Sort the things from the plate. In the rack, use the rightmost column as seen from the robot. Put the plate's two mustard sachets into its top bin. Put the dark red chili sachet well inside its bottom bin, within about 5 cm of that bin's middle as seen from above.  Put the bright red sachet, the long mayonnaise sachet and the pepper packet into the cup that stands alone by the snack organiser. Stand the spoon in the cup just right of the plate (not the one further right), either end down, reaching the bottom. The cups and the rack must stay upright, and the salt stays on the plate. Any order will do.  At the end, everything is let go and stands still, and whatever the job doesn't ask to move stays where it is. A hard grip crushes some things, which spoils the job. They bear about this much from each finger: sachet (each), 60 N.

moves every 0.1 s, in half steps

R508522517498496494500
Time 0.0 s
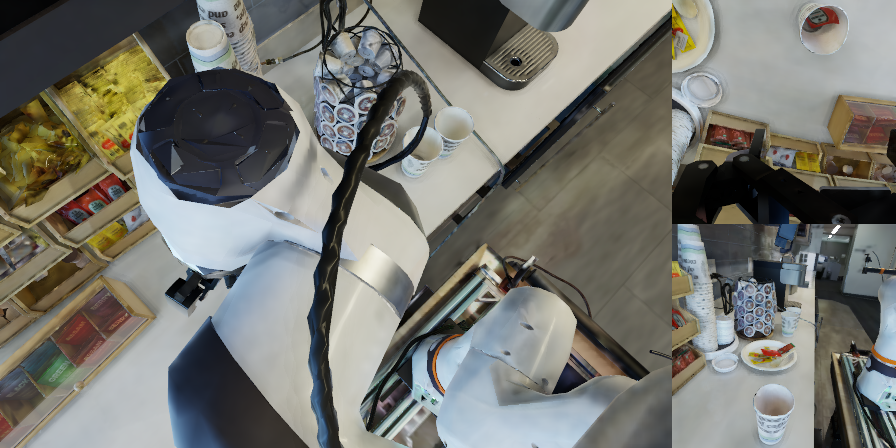C572 R464625275474596504447489416087e587574216

R518544532497494490500
R534582562495488478500
R547610585494484469500
R555632605493480465474
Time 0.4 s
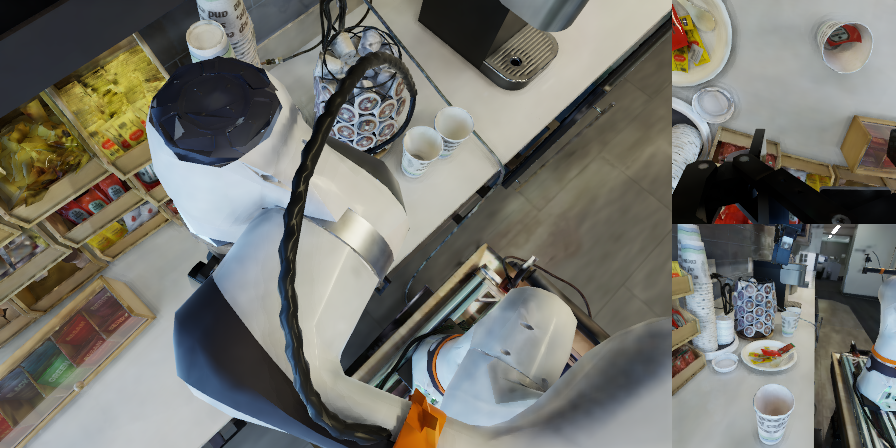C572 R468636283483599501450493414086e582571220

R557640611490478462474
R556644613490476462477
R555644615490476462487
R552642614490476462500
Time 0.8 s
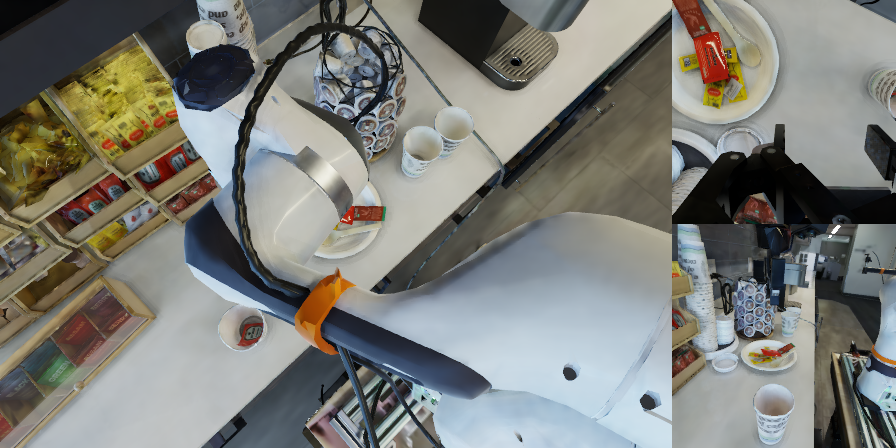C572 R477655296501600496457497410061e571566229

R551640616490476462500
R547636618490476462500
R544636621490476462500
R539636614490476465500
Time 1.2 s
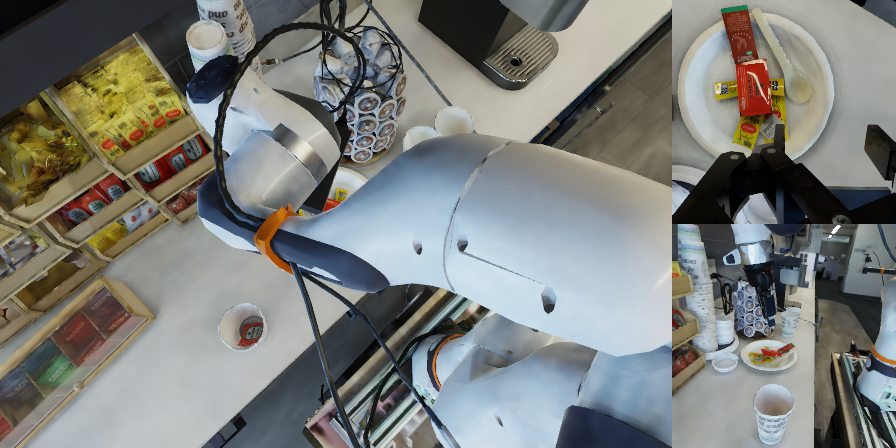C572 R487679313524597492468500405061e553565246

R536636607490478465500
R526626584491480469500
R519614566492482473500
R508588545495486481500
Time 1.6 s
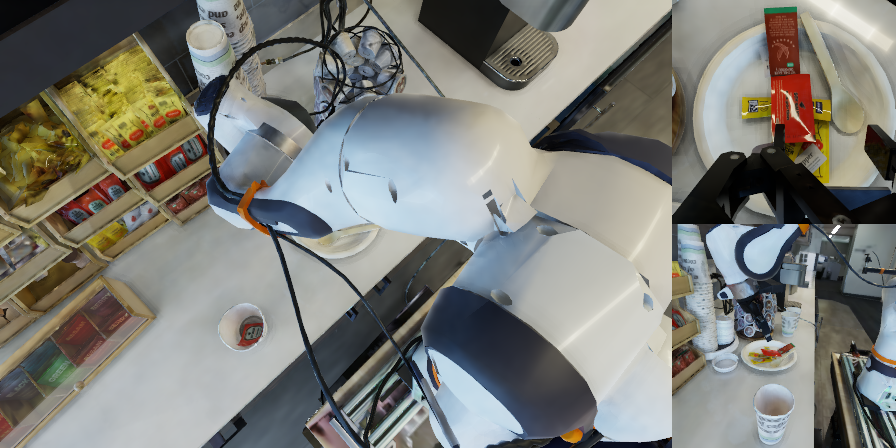C572 R492698323541591490477500403061e537569261

R502564532497488487500
R500534523499492493500
R499510518
R497496515
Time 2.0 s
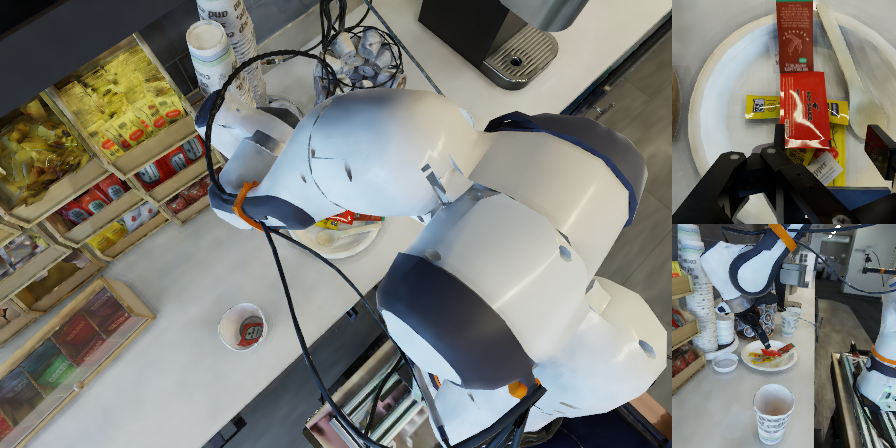C572 R493706325545589490480499402061e531573267

R497492512
R499492511
R500494510
R501494507
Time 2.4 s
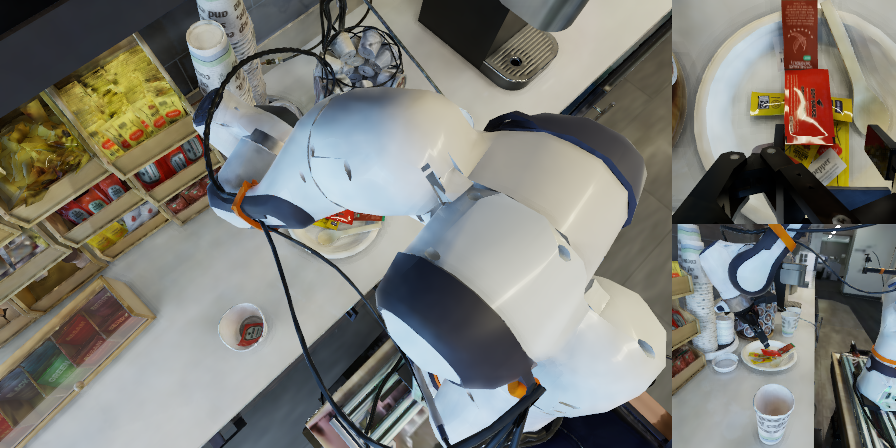C572 R492705326545589491480500402061e531573267

R501496504
R501496502
R503498500
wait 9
R512522499
R520548499
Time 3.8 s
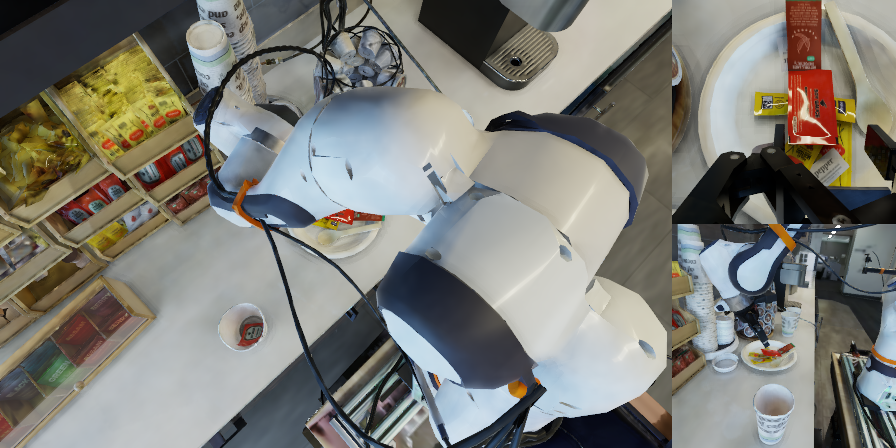C572 R493705327545589491481500402061e531573267

R520564499
R513574500
R506566501
R500556500
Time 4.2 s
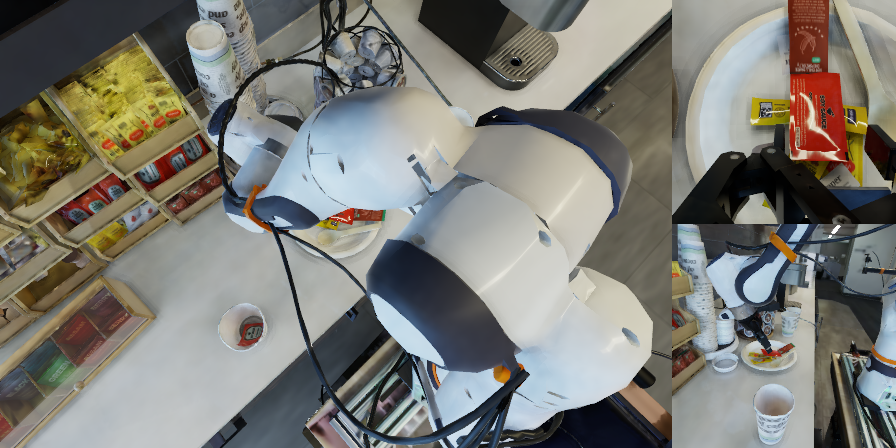C572 R496713327545589491482499402061e530574269

R497542502
R497530502
R497522502
R497518502
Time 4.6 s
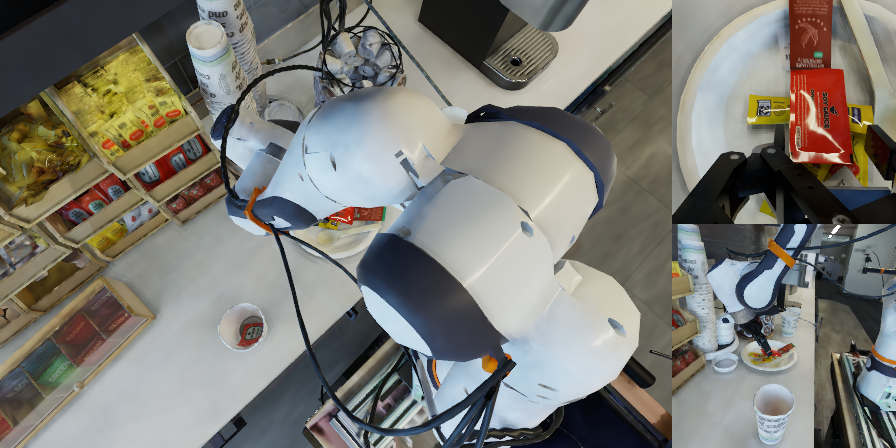C572 R496716326545589491482499402061e528575271

R497516502
R497516502
R497516502
R497514502
R498510501
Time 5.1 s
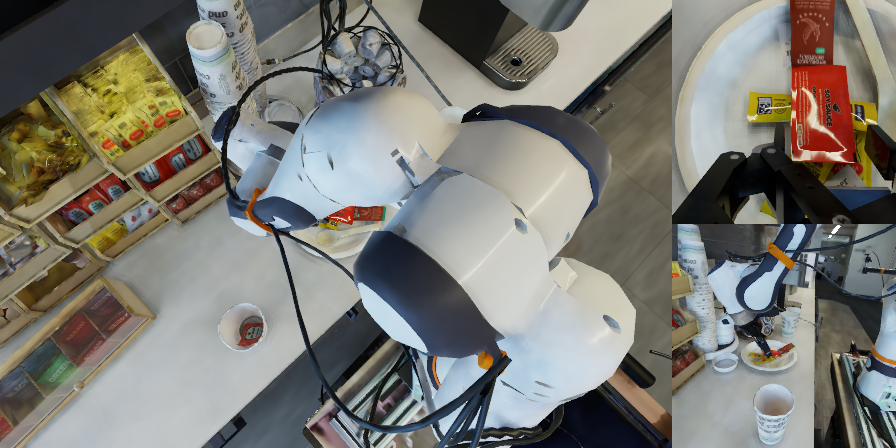C572 R495717327545589491482499402061e528576271

R498506501
R498502501500502500460
R498498501500502500460
R498496501500502500460
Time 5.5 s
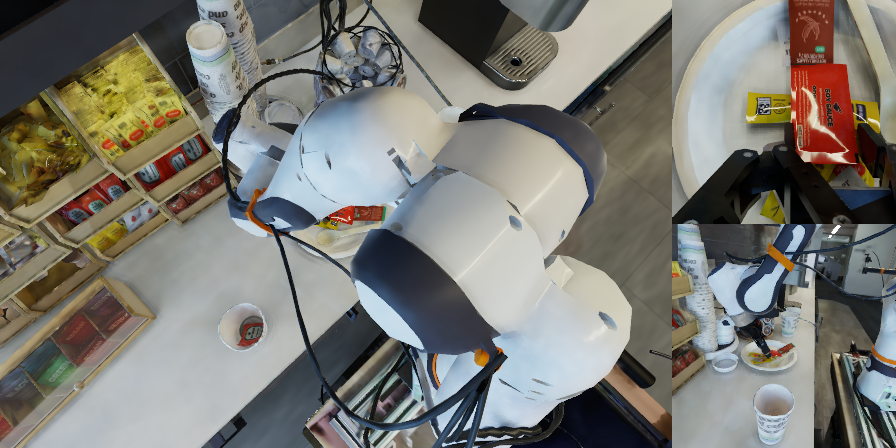C572 R495718327545589491481500402046e527576272

R498496501500502500460
R497496502500500500460
R498496501500500500460
R498498501500500500460
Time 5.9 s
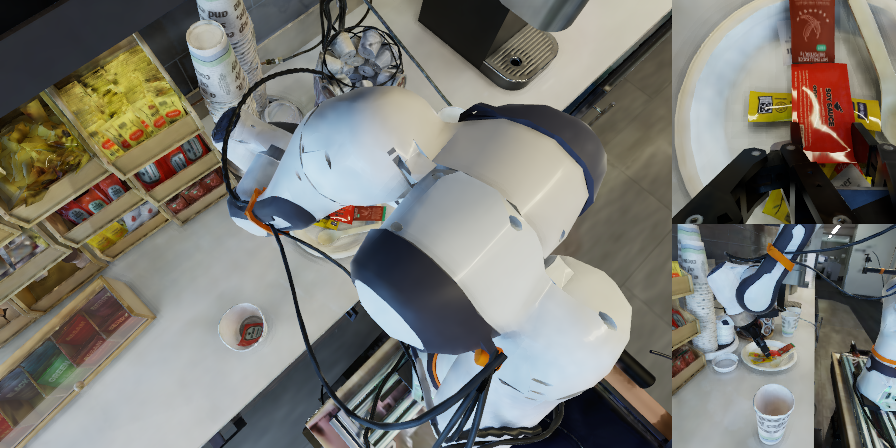C572 R495718327545589491481500402040e527576272

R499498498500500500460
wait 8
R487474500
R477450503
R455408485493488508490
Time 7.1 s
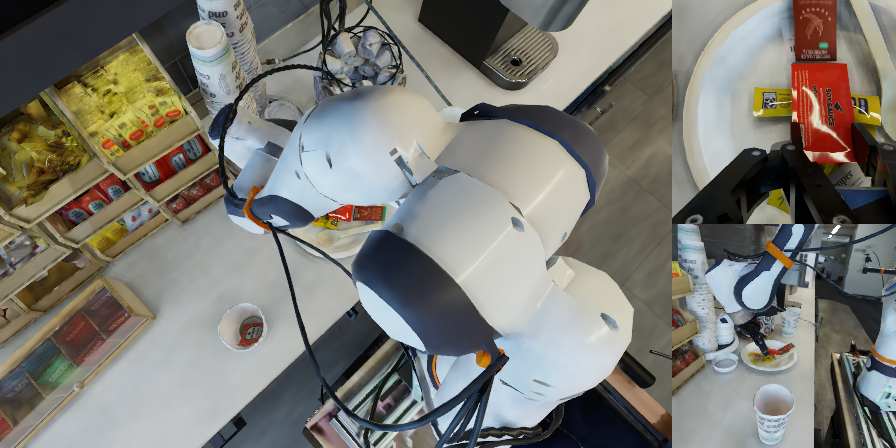C572 R493715328545589492481501402040e528575270

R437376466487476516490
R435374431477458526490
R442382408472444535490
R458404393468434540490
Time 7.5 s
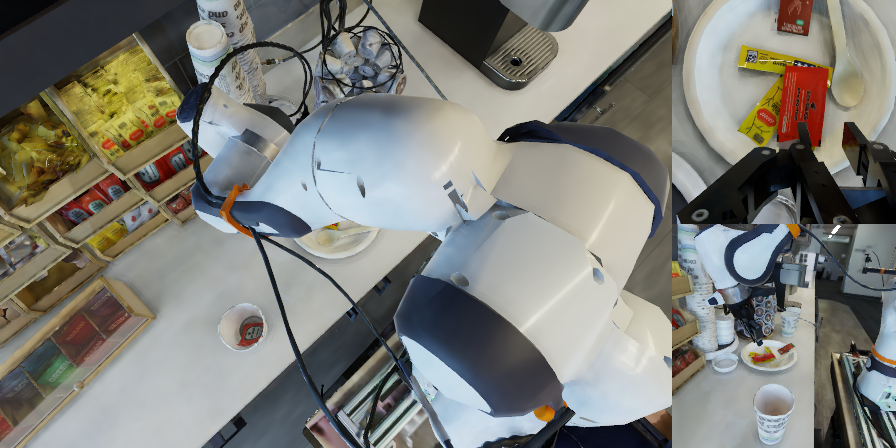C572 R482698321535593491500490400026e535570262

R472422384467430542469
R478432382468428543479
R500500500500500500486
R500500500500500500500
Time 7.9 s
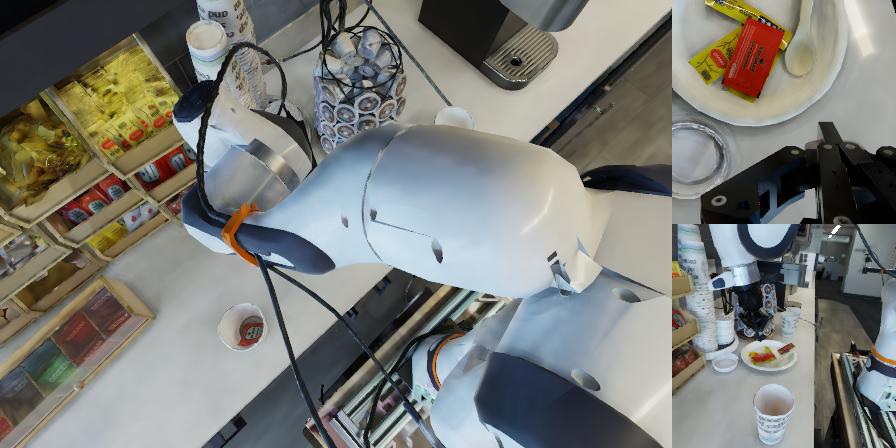C572 R478689309523596487527481405000e544566252

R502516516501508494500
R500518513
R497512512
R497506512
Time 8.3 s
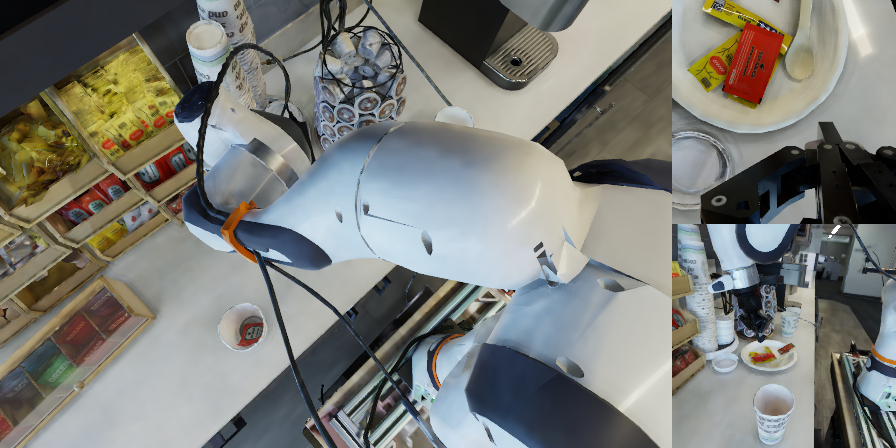C572 R478690310525596487523481405000e543566253

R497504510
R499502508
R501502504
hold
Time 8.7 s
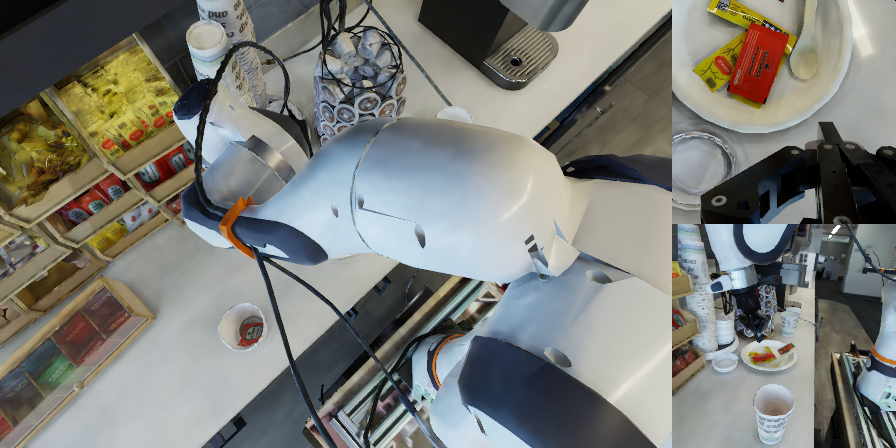C572 R478691311525596487523481405000e542567254

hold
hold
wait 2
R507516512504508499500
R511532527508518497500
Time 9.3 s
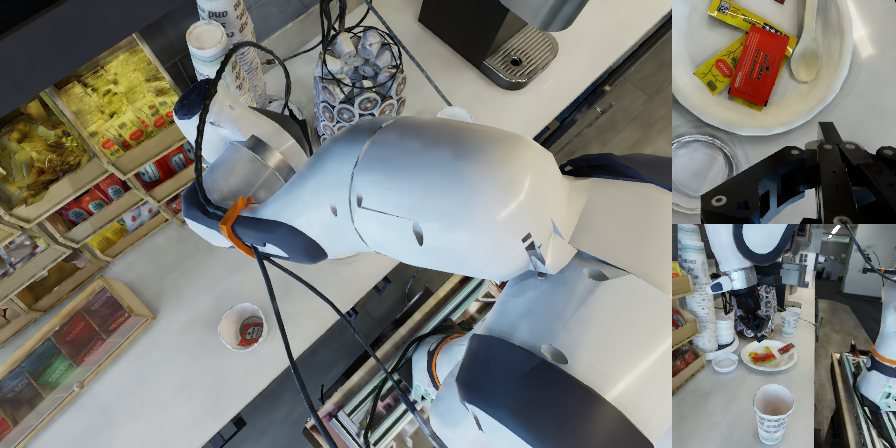C572 R478691312525596487522481404000e542567254

R518560549510534497540
R522584567516544498540
R521590572516546498540
R521588568514544499540
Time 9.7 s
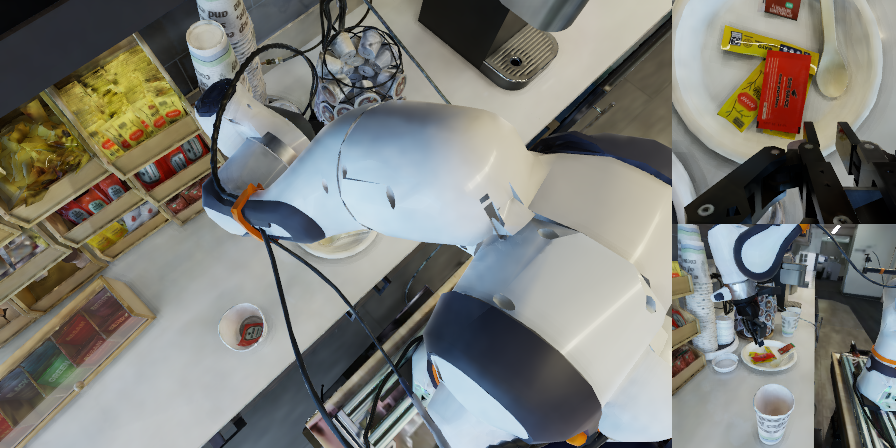C572 R483701320526596488500487401025e538569261

R513570551512534499535
R505552542510526500526
R497530528507514502517
R494514518505508503508
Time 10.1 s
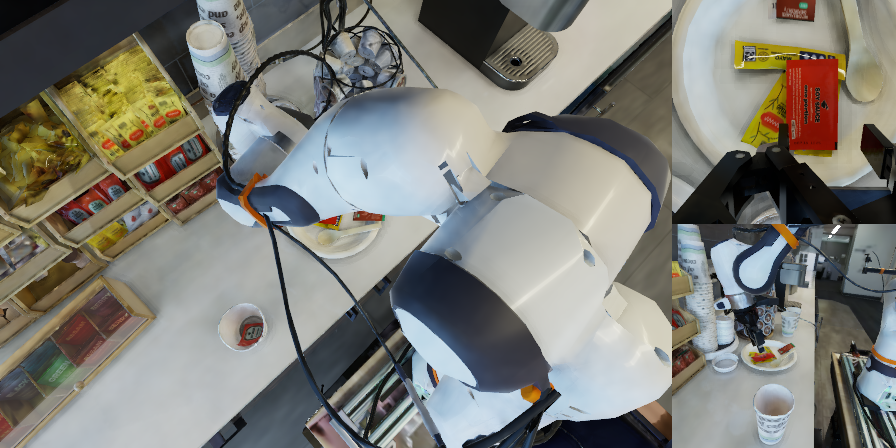C572 R485709325526596487487490401056e534572266

R494506512505504503500
R495502509505502503500
R496504508
R495504507
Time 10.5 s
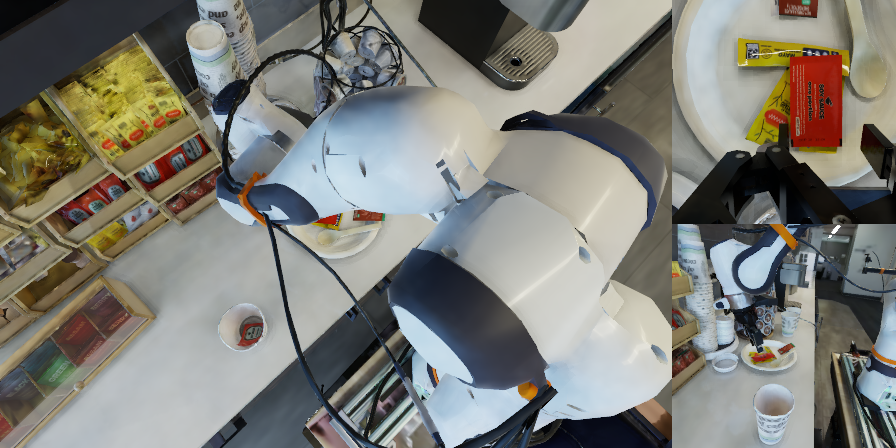C572 R484709326526596488486491401056e534572267

R498504504
R500504500
R500504497
R502504496
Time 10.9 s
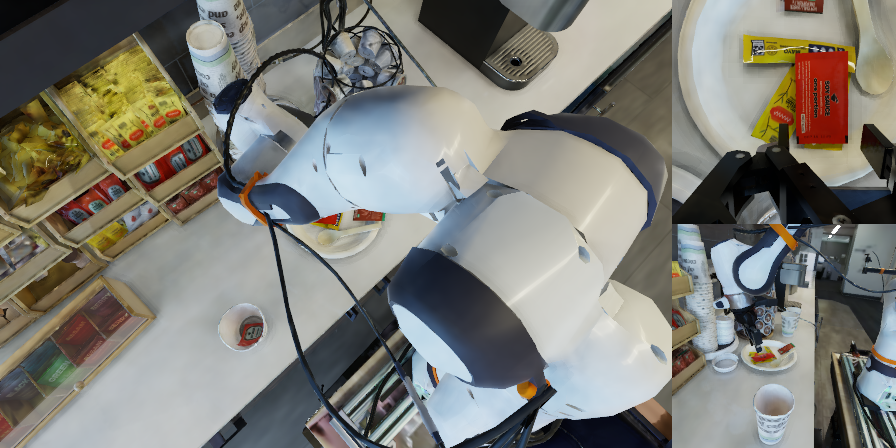C572 R484709327525596489485493401056e534572267

R501502494
R502500496
hold
hold
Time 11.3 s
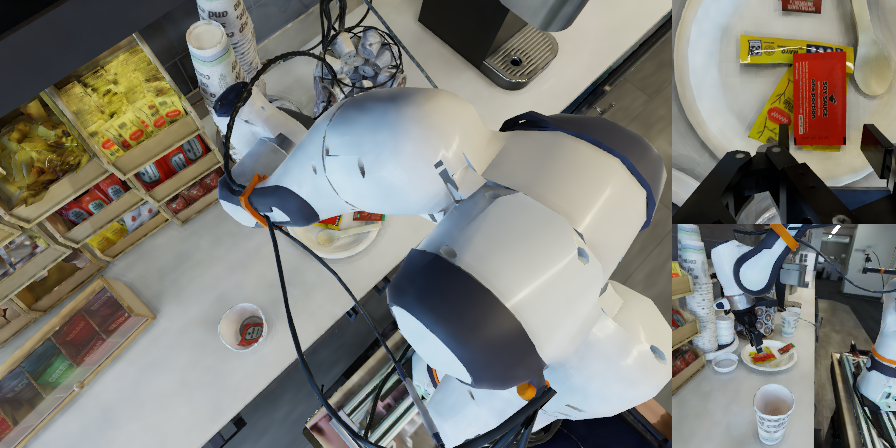C572 R484709326525596489486493401056e533572267

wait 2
R499518496500498503500
R497538492
R495550491
R494554492
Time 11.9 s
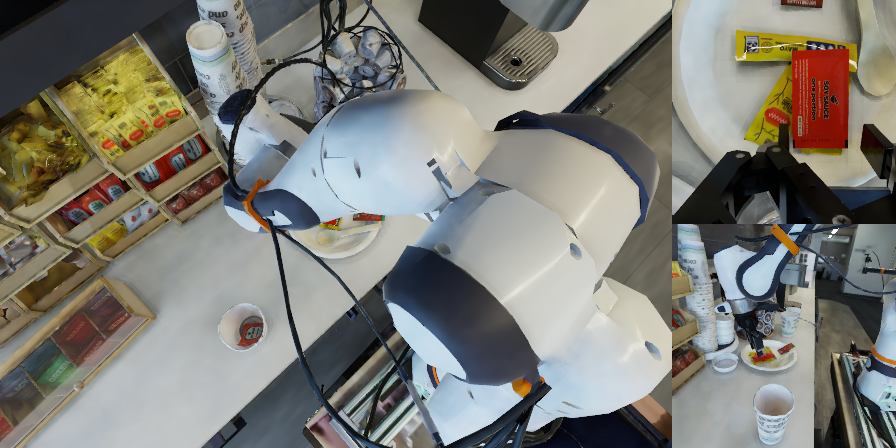C572 R484713326524597490486493401056e533572267

R495548497
R494538499
R496526501
R494516502
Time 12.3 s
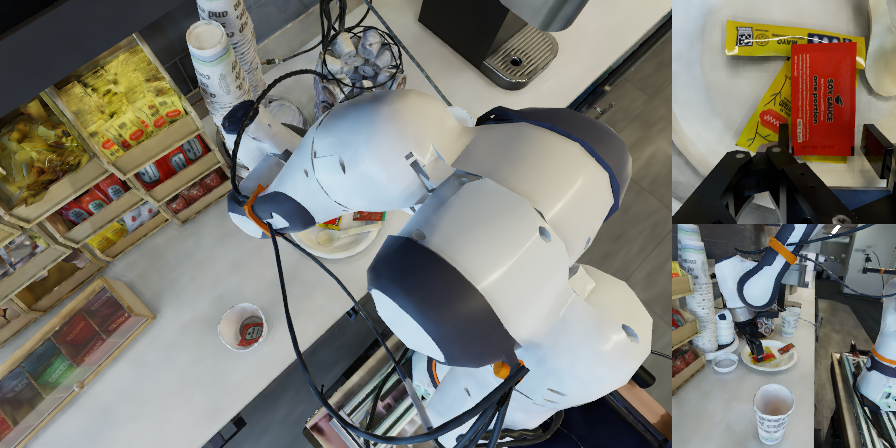C572 R484719325524597489487492401056e530574270

R494510502
R494506502
R495506504
R495506504
R495506504
R497504502
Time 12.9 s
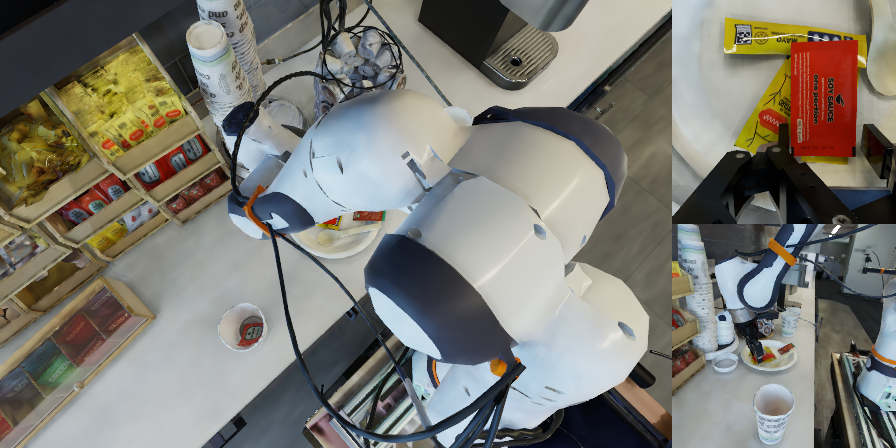C572 R484719325524597489487492401056e530575270

R495502504
R495500504
R495500504498500501460
R498500501498500501460
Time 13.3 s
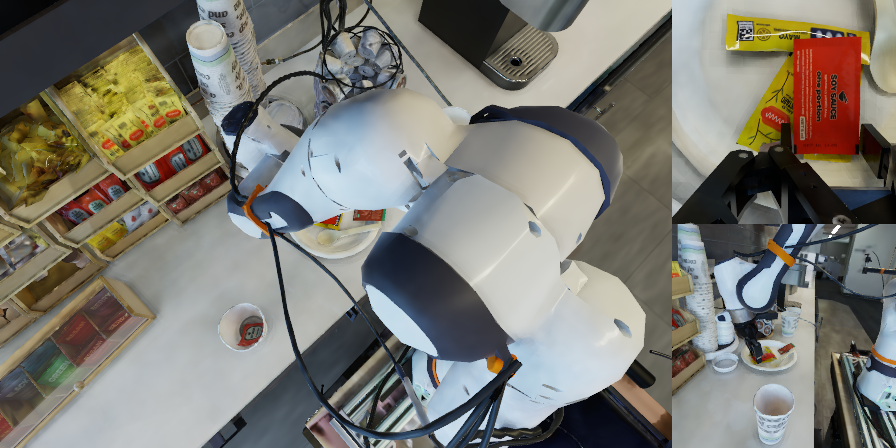C572 R483720325524597489487493401053e529575271

R500500500498500501460
R502500499498500501460
R502500499498500501460
R502500499498500501460
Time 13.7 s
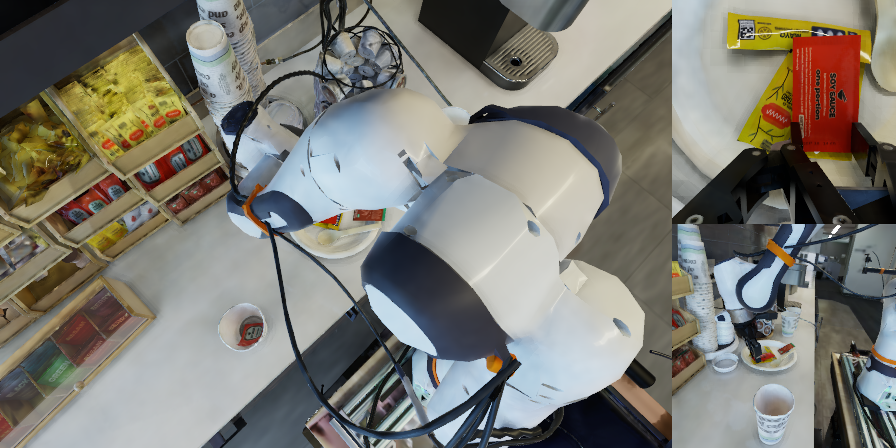C572 R483720325523597490487493401040e529575271

R502500499498500501460
hold
hold
hold
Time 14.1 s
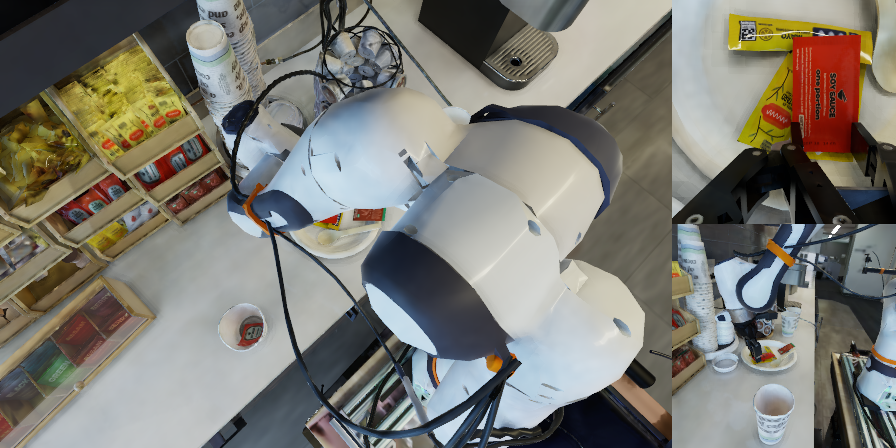C572 R483720326523597489486493401040e529575271

R499500496
R499500496
R499500496
hold
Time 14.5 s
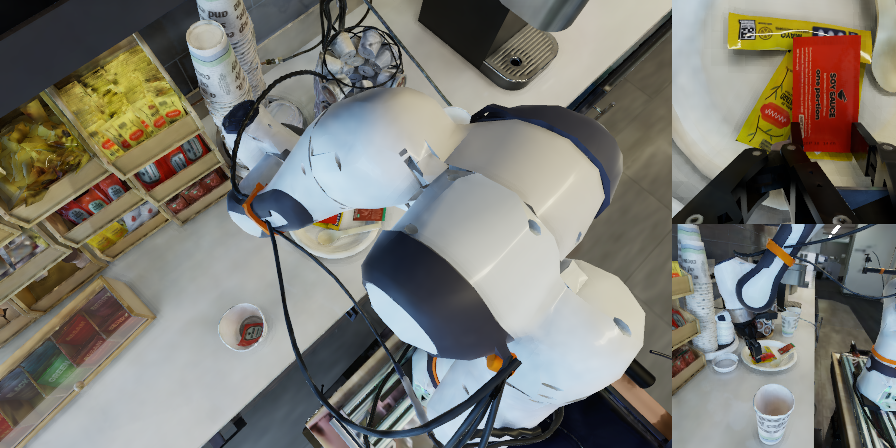C572 R483720326523597489486492401040e529575271

hold
hold
R500474497
R500448497
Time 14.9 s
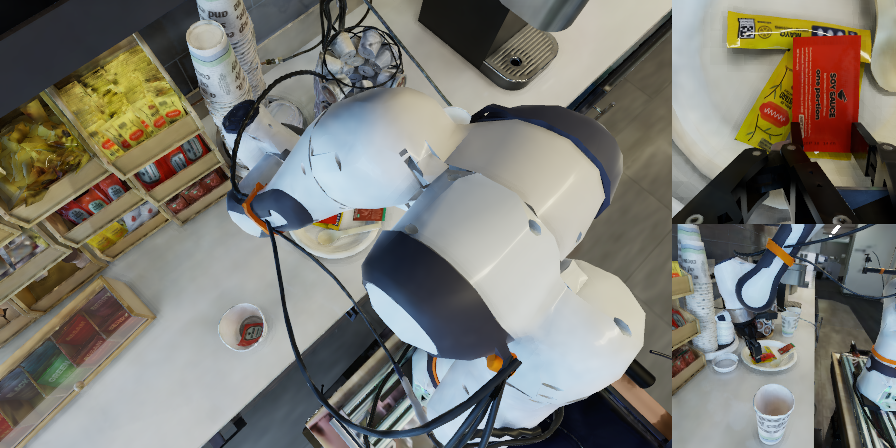C572 R483719325523597489487492401040e530574270

R496402485497492505490
R493362475492486509490
R483350447483470521490
R478356423476458531490
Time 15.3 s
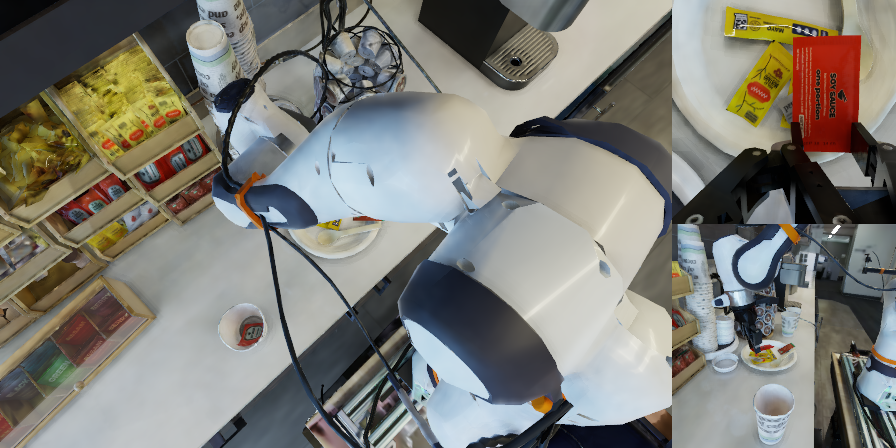C572 R479704322517597485497485401040e536570263

R478384405471448541490
R482410397469444542490
R487428396468442543490
R485434397468442543490
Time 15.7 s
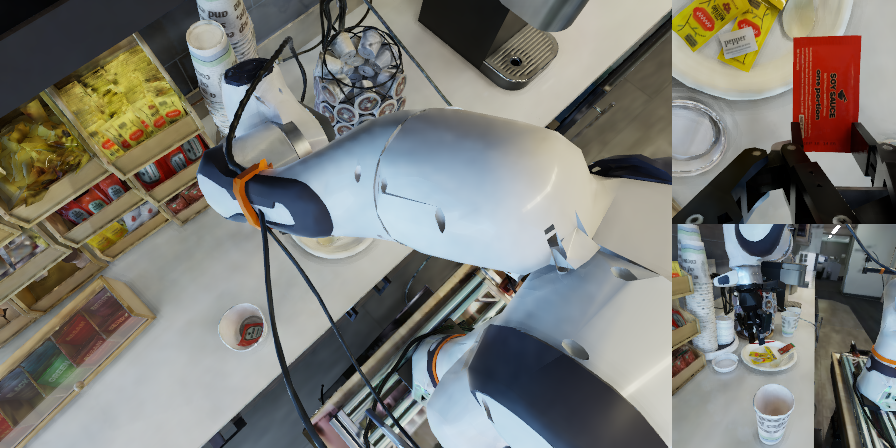C572 R473691308501596471529472409040e545566254

R479436396469440545490
R475436397469440545490
R473438394468440546490
R473440394468442546490
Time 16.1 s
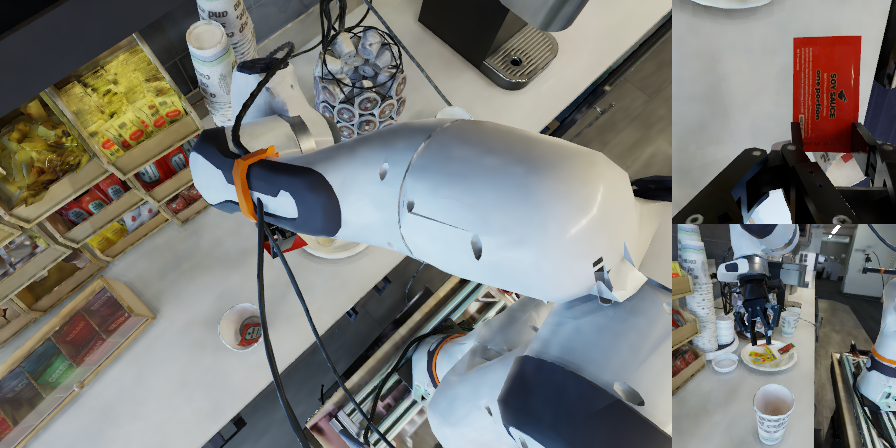C572 R468682293490588453562469428040e548565250

R471446393468442546490
R470450391466442544490
R466456386466440544490
R464462386465440546490
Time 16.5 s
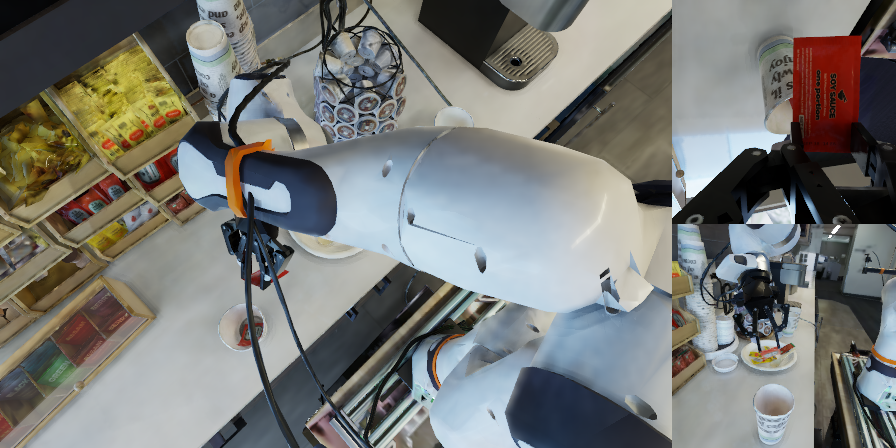C572 R463676276487575436586477455040e548565249

R460474391466442544490
R459484397468446540490
R463492412470452534490
R466496422474458528490
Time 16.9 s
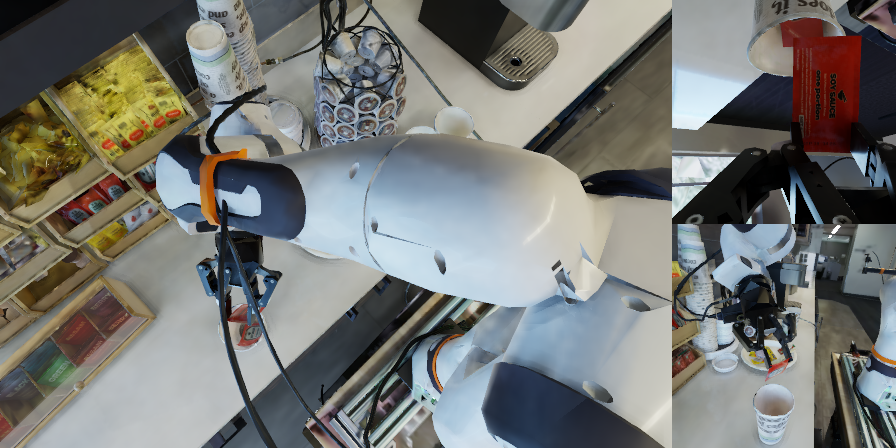C572 R458674260491562422598492482040e544566251

R473498443481468520490
R479498458484474515490
R486494476489484509490
R493492488492490503490
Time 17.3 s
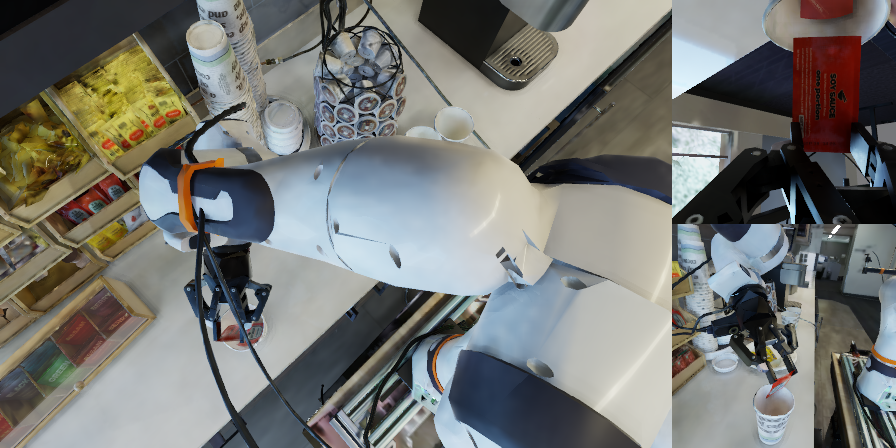C572 R455675253495557418600500494040e539567254

R496490495496494501490
R498490497
R500490497
R500492497
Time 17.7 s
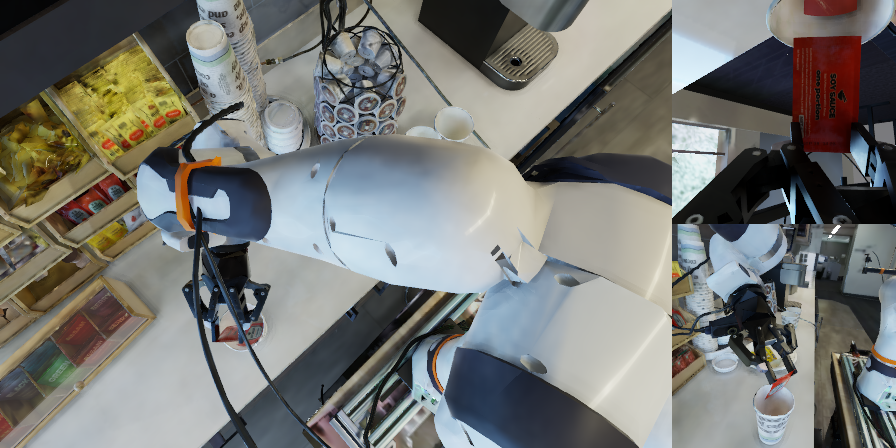C572 R455674253495556417600501495040e539567254

R500494497
hold
hold
hold
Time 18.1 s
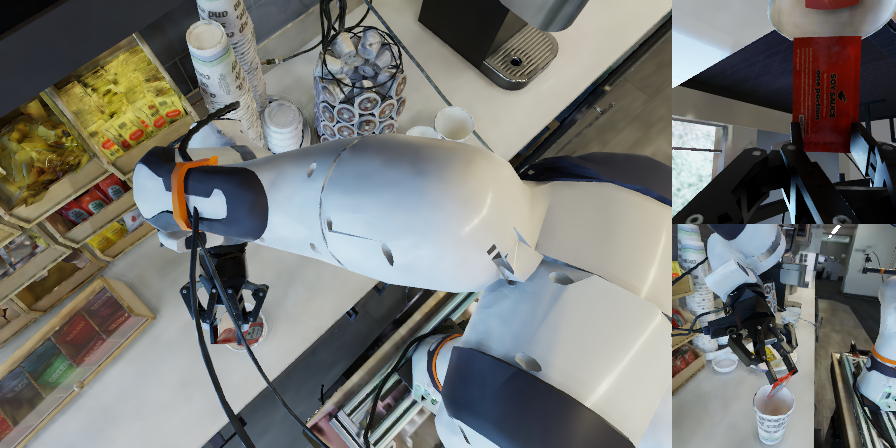C572 R454674252496555417600501496040e538567255

R502502503
hold
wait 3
R501522504
R502544509
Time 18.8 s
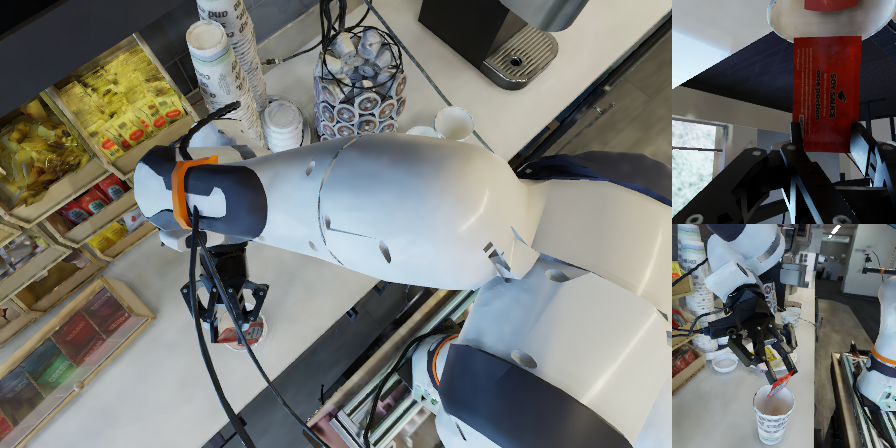C572 R454674253497555416600500496040e537568255

R501572514
R501596520
R499600521
R499596518
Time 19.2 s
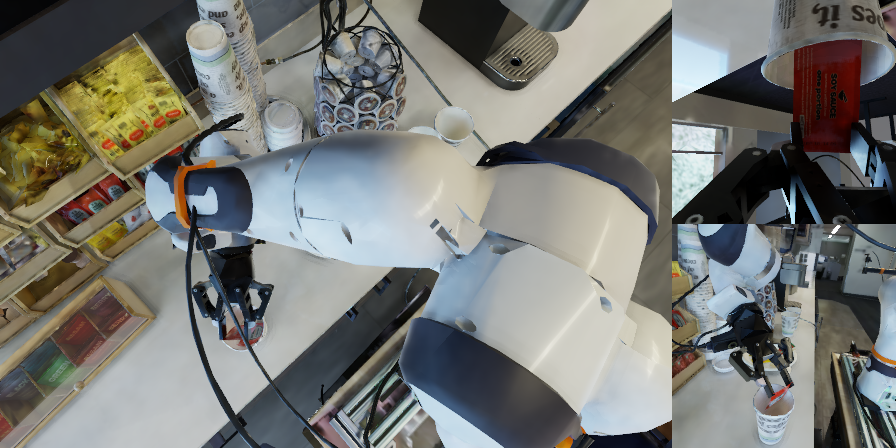C572 R455685254497554416600498496040e532570259

R497574515
R494556515
R493534513
R493518511504500505490
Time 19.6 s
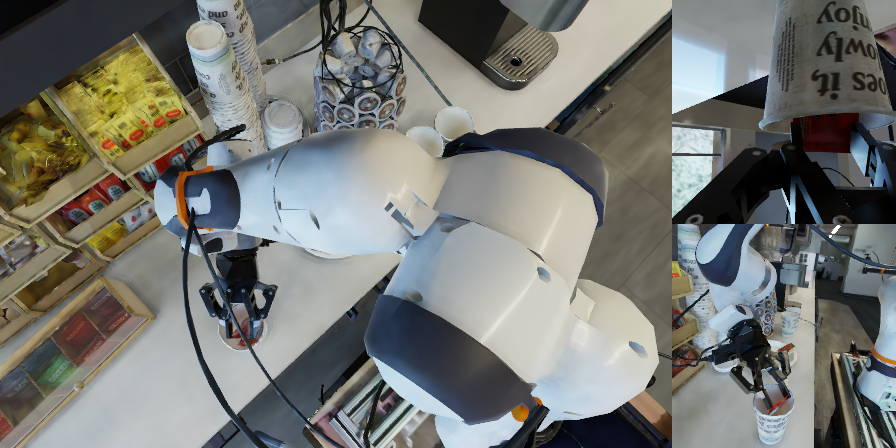C572 R455693255498554416600498497040e527573263

R495510509504500505490
R496508508504500505490
R498508507504500505514
R498508507504500505508
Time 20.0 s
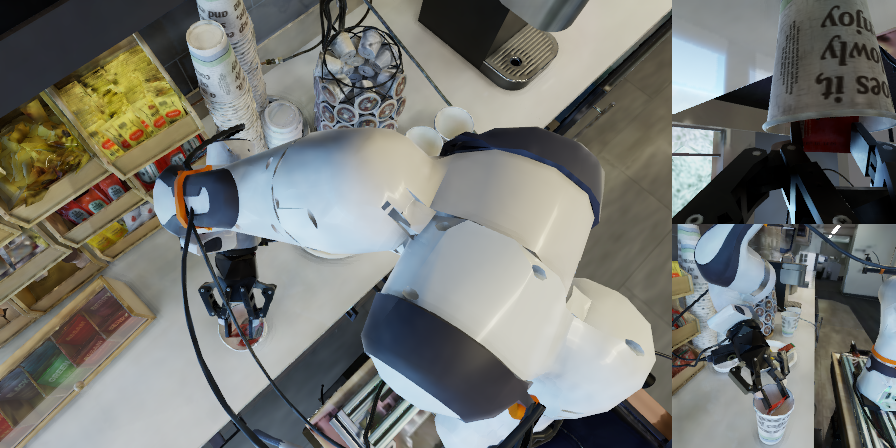C572 R455693256498554416600499497043e527573263

R499508506505500503508
R500506503
R501504502
R503502498
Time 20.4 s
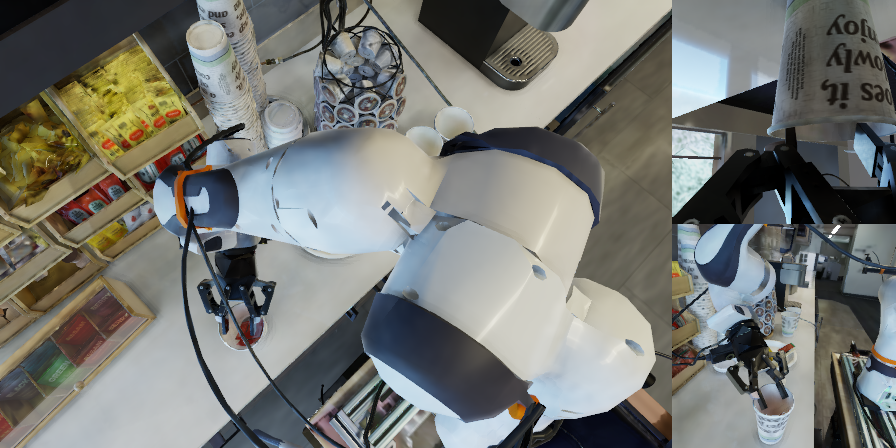C572 R454694257497555417600500496047e527573263

R505502496
R505500496
R505500496
R503498498
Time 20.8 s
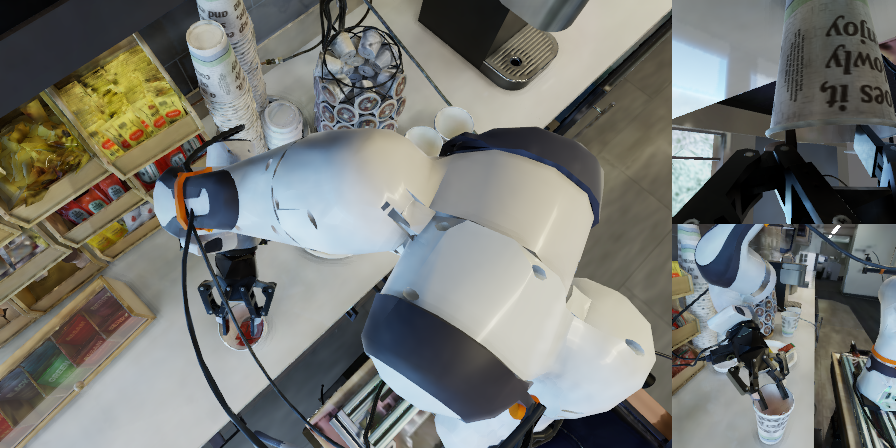C572 R454695256497556417600500497047e527573263

hold
hold
hold
hold
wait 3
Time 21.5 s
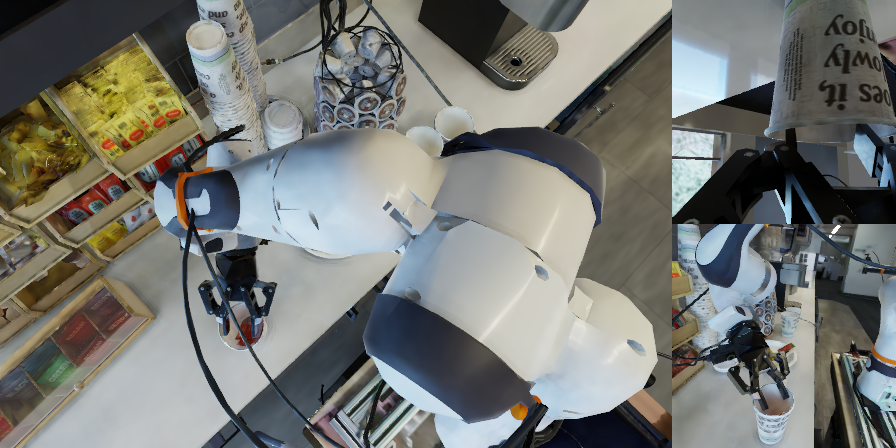C572 R455694256497556417600500497047e527573263

R502474506
R503452513
R514434547509512493500
R529422579517522486500
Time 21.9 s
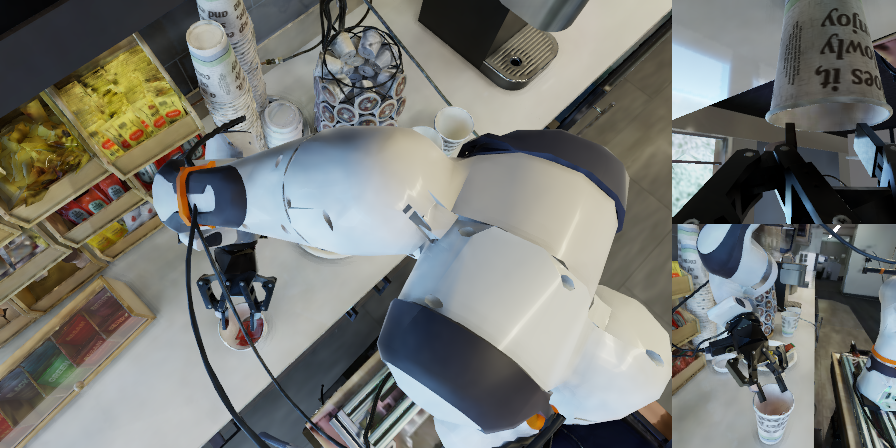C572 R455690260496559419600500495047e531571261

R546436614531538478500
R563456634539548475500
R569488639546554471500
R568512635548556470500
